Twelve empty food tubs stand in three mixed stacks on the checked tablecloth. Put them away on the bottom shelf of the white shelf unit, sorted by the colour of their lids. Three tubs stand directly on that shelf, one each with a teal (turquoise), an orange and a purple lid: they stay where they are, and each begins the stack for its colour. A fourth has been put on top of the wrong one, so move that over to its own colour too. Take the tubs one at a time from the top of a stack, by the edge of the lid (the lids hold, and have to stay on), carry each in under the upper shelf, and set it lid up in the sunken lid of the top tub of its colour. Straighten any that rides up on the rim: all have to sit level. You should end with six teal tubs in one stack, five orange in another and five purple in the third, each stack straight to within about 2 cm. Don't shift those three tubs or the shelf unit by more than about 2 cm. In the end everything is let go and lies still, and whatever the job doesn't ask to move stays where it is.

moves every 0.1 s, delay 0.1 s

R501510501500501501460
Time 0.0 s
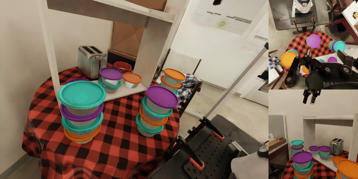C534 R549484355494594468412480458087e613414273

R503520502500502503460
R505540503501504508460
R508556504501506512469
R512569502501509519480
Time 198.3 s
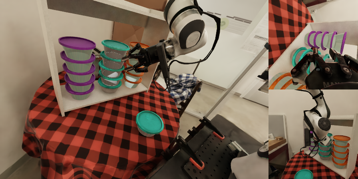C534 R500557373415553495447415499043e581427313

R570543478497478510500
R569545479497479510500
R567546481497481510500
R566547483497482510500
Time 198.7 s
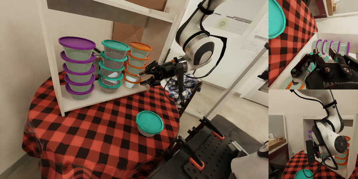C534 R522569368414546477454411491043e584434325

R565549484497483510500
R566550484497484510500
R564549485498486509500
R563547485498488509500
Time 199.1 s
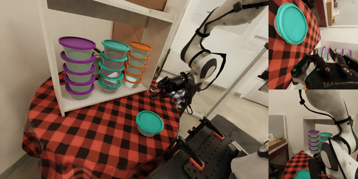C534 R541583364416541465462409486043e587446339

R555541486498490508500
R549535487497491507500
R540527488497492506500
R534521490498493506500
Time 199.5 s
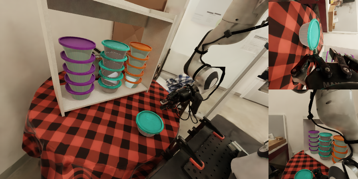C534 R558597361417537459467407484043e592460349

R527515491498494505500
R524511491498495505500
R517504492498496505500
R511499492498497504500
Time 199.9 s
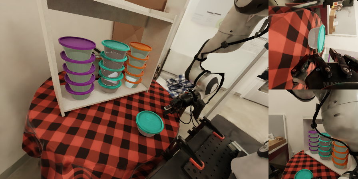C534 R565603360418535456468407484043e595467353

R507496493498497504500
R505493493498497504500
R505492493498497504500
R505493493498497503500
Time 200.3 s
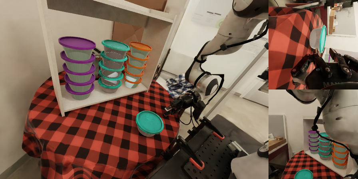C534 R566604360418535455469406484043e596469354

R505495494499498503500
R504497496
R502498498
hold
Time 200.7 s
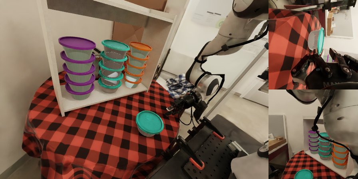C534 R567603358418532453472405484043e596469354

hold
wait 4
R493507496
R486514493
R479520489
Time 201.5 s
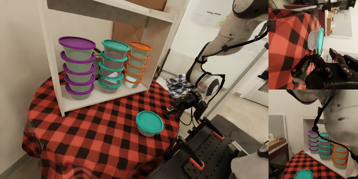C534 R567603358417531453473405484043e597470354

R474525487
R478523492
R480521495501502497500
R482518497501503497500
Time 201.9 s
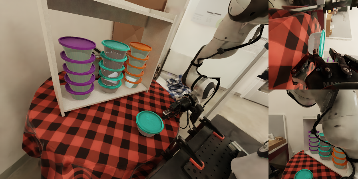C534 R562607353418529451475404485043e595473355

R486514500502503497500
R489511501502503498500
R492509502502503498500
R494508504502503498500
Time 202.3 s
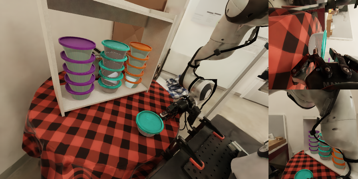C534 R559609352418529450475404485043e593475355

R495508504502503497500
R495507504502503497500
R496506502502502498500
R497503500
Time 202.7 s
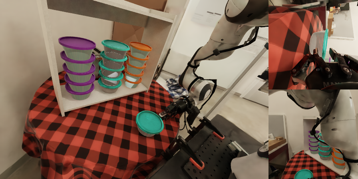C534 R558610353418531452473405485043e593475355

R498501498
R500500498
R500499498500501500460
R501498499500501500460
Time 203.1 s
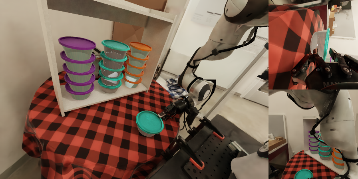C534 R557611353418532453472405484042e592475355

R501498500500501500460
R501498501500500500469
R500497501500500500479
R500498501500500500487
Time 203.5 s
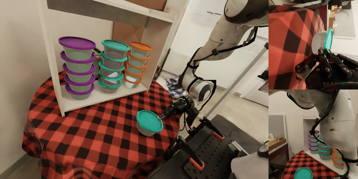C534 R557611352418532453472405484013e592475355

R500498501500500500487
R500497501500500500487
R500497501
R500498501
R500498500
hold
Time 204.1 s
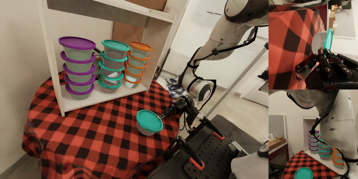C534 R557611353418532453472405484013e592474355

R501494499
R501488499
R501481500
R501474500
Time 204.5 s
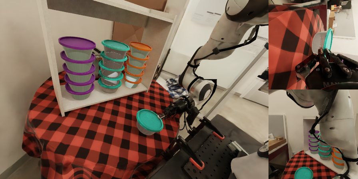C534 R557610353417532454472405484013e592473355

R502478500
R503484498
R503491497
R503496496497498499490
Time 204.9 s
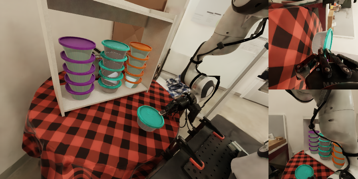C534 R556604354417532455473405483013e593468353

R504499496497498499490
R504500497497498499490
R503500497498498499490
R502500498
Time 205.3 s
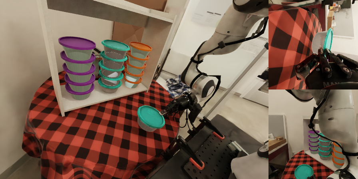C534 R557604353417532455472405483013e593468353

hold
hold
hold
hold
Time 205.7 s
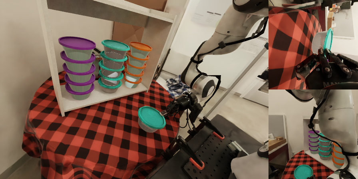C534 R557604352418532453472405484013e593468353

R499499502
R500499502
R500500502
hold
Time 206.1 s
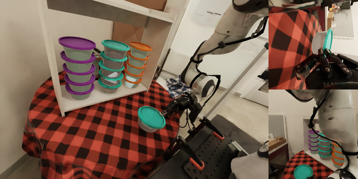C534 R557604353418532453472405484013e592468353

hold
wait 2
R497491502499501500490
R493481504499502500490
R486461508500504500490
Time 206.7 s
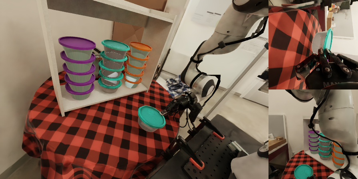C534 R557603353418532453472405485013e592467352

R481444512501506499490
R475427513501509498490
R471417513502512498490
R469411513502516498490
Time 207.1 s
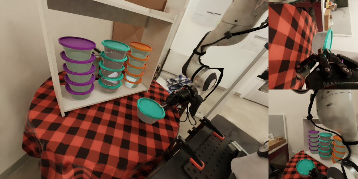C534 R552591357416531455472405487013e592457348

R469411511502519497490
R471413509502521496490
R473416508502523495490
R473417508502526495490
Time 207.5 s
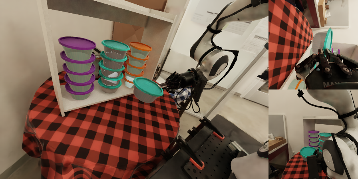C534 R543566363411531467470405491013e594437332

R474417507502528495490
R473418507502530496490
R473418506502532496490
R471425508502532496490
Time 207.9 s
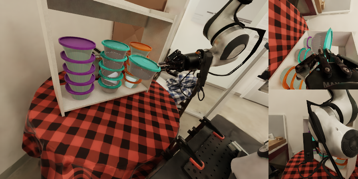C534 R534543369407535489466406497013e599421309

R470433509501532496490
R468449513500530496490
R467464517500528497490
R464484524499527497490
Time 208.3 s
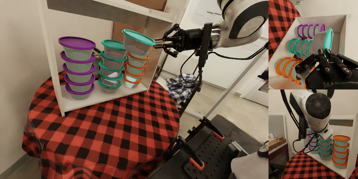C534 R522523374408536517464407506013e606414286

R462499531499526496490
R462509535499523495490
R462517537500520495490
R466523535500516494490
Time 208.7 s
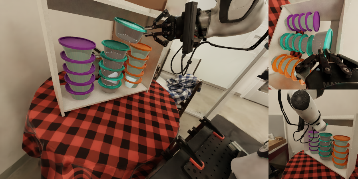C534 R510517381415536538468407515013e603414283

R470526533500514494490
R474526529500511494490
R477524525500509494490
R481522520500508494490
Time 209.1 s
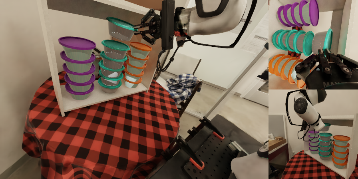C534 R500519390420536548470407519013e595416292

R483520517500507494490
R489522511499505494490
R493524507499504494490
R498525502499503494490
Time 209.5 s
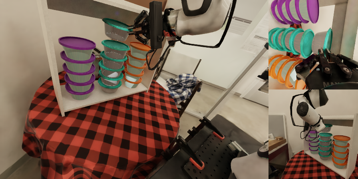C534 R495522395423537552470407521013e590418298

R502525499500502495490
R503523497500502495490
R504520497500502496490
R503515497500502496490
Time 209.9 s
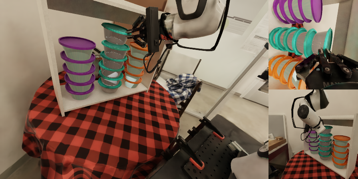C534 R495527395424538552468408522013e588419300

R502512497500501497490
R502510498501501497490
R502509498501501497490
R502509498501501497490
R502509498501501497490
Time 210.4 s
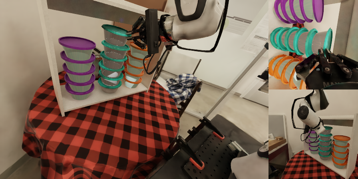C534 R495528395424539552468408522013e588420301

R502509498500501497531
R501507497500501498531
R501504498500501499530
R501502498500500499521
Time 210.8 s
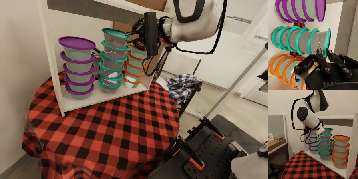C534 R495530395425540553467408521027e587420302

R502501499499500499512
R502500499
hold
hold
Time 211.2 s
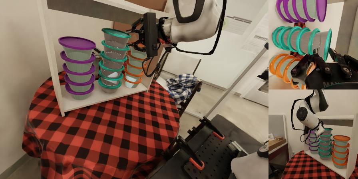C534 R495530395426540553466408522043e587420302

hold
R500498500
R500498500
R500498500
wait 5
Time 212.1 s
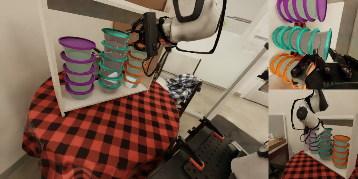C534 R495530395426541553466409522043e587420302

hold
hold
hold
hold
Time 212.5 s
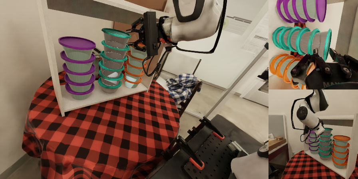C534 R495530395426541553466409522043e587420301

R507497496
R513494491
R524489483
R533486475
R529487477
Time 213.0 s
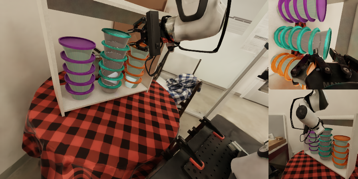C534 R498529393426541553465409523043e589419299

R531486475501500501540
R530486475501500501540
R529488476501500501540
R527489479501500501531
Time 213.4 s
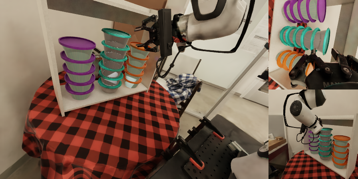C534 R506526388426542553465409522061e595416292

R523490482501500502522
R520492485500500502512
R516493488
R514494490
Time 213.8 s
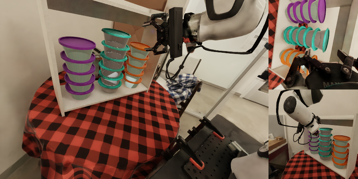C534 R512523383426542553465409522087e600415285

R512495491
R511495492
R511495492
R510496494
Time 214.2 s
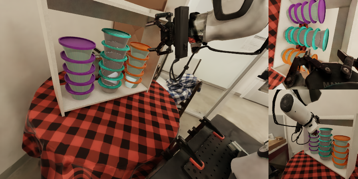C534 R515522381426541553465409522087e602414282

R508497496
R506498497
R504498498
R503499499
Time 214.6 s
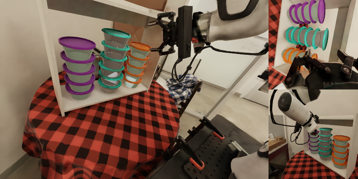C534 R516522380426541553465409522087e604414280

R502499499
R502499499
R502499499
R500499499
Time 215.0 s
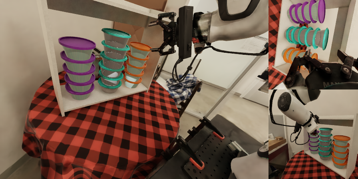C534 R517522380426541553465409523087e604414280

R499498498
R497499498
R496499498
R497500499
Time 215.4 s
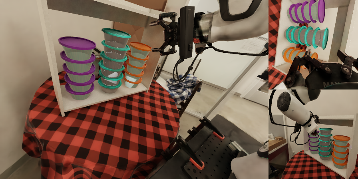C534 R517521380426541553466409522087e605414279

hold
hold
hold
hold
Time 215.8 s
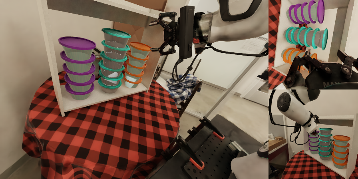C534 R517521379425540553466408522087e605414279

hold
hold
hold
hold
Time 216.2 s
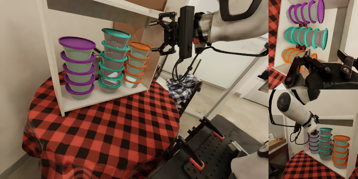C534 R517521379425540553466408522087e605414279

hold
hold
hold
hold
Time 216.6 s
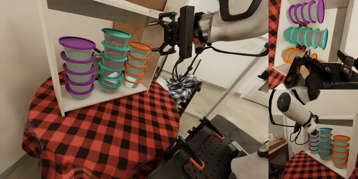C534 R517521379425540553466408522087e605414279

hold
hold
hold
hold
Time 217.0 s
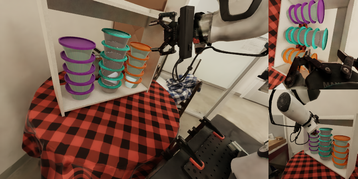C534 R517521379425540553466408522087e605414279

done
